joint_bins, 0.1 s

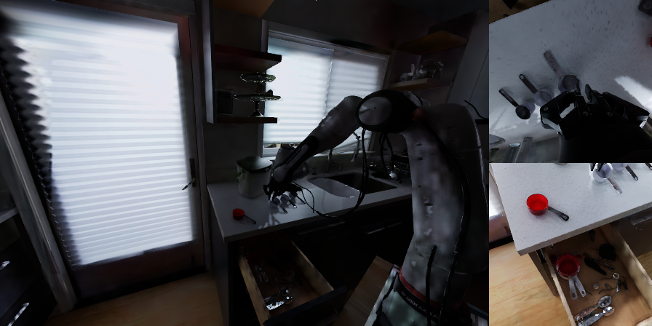R joints 1 17 -5 -126 -1 161 32, 635 -48 59, 30 -5 -95, 56 82 13, 20. Camera 36 606 525, 77 -58 -27, -60 -80 1

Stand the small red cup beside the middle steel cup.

129 126 132 130 129 122 119 56
